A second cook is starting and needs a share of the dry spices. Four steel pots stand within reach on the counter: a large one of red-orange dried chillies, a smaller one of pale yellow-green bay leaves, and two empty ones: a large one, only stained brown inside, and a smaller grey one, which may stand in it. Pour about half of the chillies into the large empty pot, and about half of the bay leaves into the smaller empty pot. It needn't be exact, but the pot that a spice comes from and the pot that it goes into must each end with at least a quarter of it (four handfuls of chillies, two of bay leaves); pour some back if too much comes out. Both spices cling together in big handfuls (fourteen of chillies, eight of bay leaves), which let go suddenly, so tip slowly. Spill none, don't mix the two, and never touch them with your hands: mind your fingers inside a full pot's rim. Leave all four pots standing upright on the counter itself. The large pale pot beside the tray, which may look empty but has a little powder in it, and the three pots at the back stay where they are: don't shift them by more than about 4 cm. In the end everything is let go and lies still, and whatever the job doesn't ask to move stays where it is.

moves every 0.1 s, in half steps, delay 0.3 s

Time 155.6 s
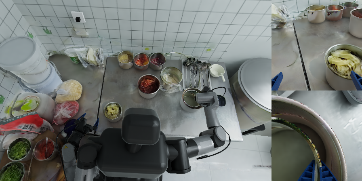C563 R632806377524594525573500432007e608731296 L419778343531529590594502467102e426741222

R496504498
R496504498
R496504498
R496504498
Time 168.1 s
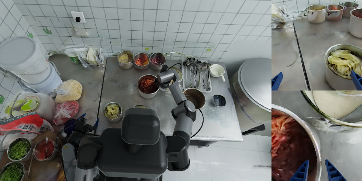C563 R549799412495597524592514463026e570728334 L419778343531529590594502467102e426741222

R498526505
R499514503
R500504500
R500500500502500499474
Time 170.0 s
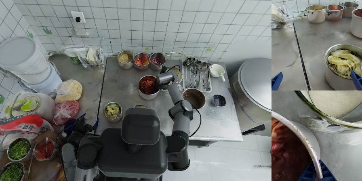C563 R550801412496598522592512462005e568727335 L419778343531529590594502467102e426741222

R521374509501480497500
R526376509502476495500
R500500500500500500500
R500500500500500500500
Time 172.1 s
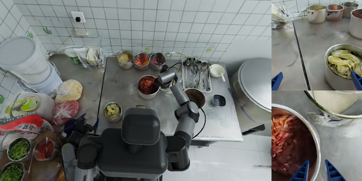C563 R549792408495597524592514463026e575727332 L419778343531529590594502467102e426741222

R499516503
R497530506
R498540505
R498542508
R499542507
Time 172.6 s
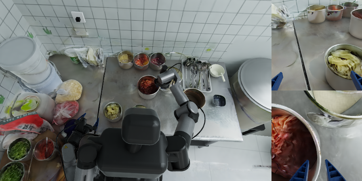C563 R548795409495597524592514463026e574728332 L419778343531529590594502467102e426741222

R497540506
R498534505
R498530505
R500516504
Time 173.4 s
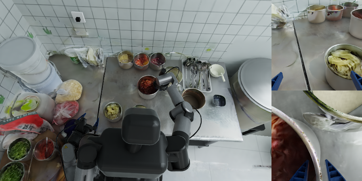C563 R548806411495597524592514463026e568731333 L419778343531529590594502467102e426741222

R500500500500500500495
R500500500500500500495
R500500500500500500495
hold
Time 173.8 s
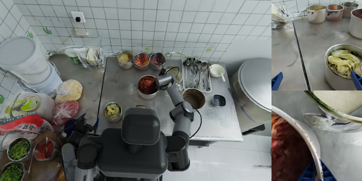C563 R548806411495597524592514463006e568731333 L419778343531529590594502467102e426741222

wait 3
R500486500
R500470500
R500448504
R495430512
R493408516506496503495
R495396516506494503495
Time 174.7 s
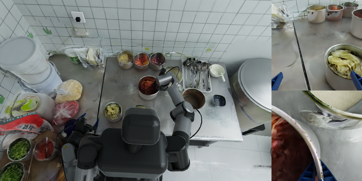C563 R549802409496598522592512462006e570729334 L419778343531529590594502467102e426741222

R502380520505490502495
R506368519504486500495
R516364521503480498495
R525368520503476498495
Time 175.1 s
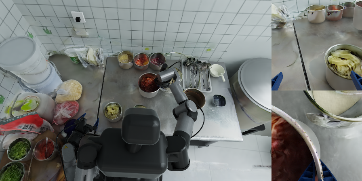C563 R550787410496598521593512466006e572723335 L419778343531529590594502467102e426741222

R545376518502474492495
R555382517502472487495
R574398513504470482495
R584414510504470482495
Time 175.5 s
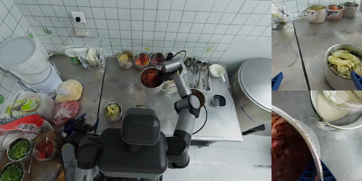C563 R556764411496598519598507484006e572710338 L419778343531529590594502467102e426741222

R599432508503472477495
R608442508505474476495
R611454506507476475495
R616462506509478474495
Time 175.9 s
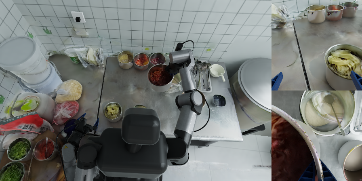C563 R573749413506598519599493507006e572698338 L419778343531529590594502467102e426741222

R618472505508478473495e558486472
R618480502508478473495e562490467
R624482499511480471496
R624486499512480473496
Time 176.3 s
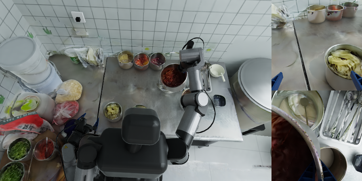C563 R595743414519595525594475524005e580695334 L419778343531529590594502467102e426741222

R623492497513480470496
R622494496515482469496
R614498495516482468496
R609502494516484468496
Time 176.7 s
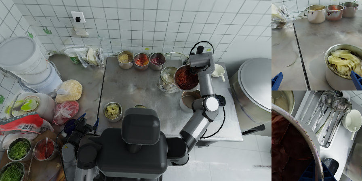C563 R620742414533587536582455535005e593696326 L419778343531529590594502467102e426741222

R593506493518486467496
R580506491518488467496
R562510492519486469496
R552512491521488468496
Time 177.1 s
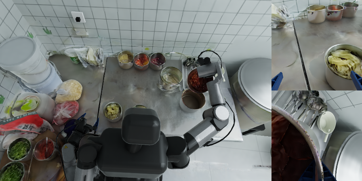C563 R640743413546573550565434537005e604699314 L419778343531529590594502467102e426741222

R535516489520490470496
R522518490517490472496
R508512493512492480496
R502506495508494486496
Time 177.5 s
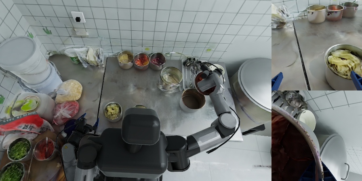C563 R650748411555555563547417531005e611701304 L419778343531529590594502467102e426741222

R503490501507498492496
R506482503504500495496
R507478505
R506478506
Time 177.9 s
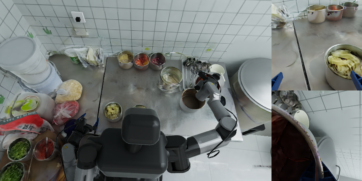C563 R650753410557546568538412529005e613704300 L419778343531529590594502467102e426741222

R506478506
R506478506
R503480505
R502486503
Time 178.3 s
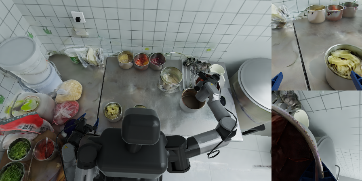C563 R651752410557546568537412528005e613704299 L419778343531529590594502467102e426741222

R503492501
R502496499
hold
hold
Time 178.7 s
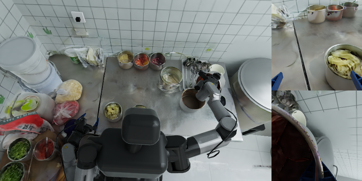C563 R651750411558545568537411527005e613703299 L419778343531529590594502467102e426741222

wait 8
R488494491505500493496
R476490482510498485496
R470494480511498482496
R474500478509500483496
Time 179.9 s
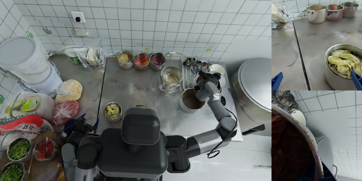C563 R651749410559542569535410525005e613703299 L419778343531529590594502467102e426741222

R480504481508500486496
R483510487504498491496
R489510488502500492496
R489506488504502491496
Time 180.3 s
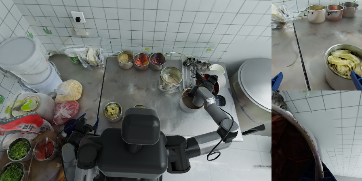C563 R645746407563528573524404517005e614705296 L419778343531529590594502467102e426741222

R487504489506500490496
R484508488504500491496
R488508486504500491496
R489508488505500493496
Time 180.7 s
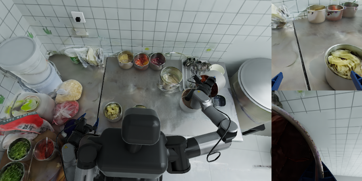C563 R642746405564520574517402512005e614707296 L419778343531529590594502467102e426741222

R487506489505500493496
R489506488504502491496
R488506486504502491496
R488508486505500493496
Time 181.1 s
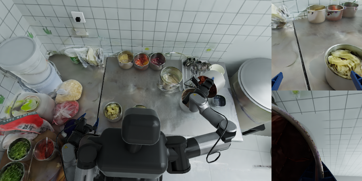C563 R640746403565513575511401508005e614709295 L419778343531529590594502467102e426741222

R488508491503500494496
R493508492502502495496
R493506492502502495496
R493506492502500495496
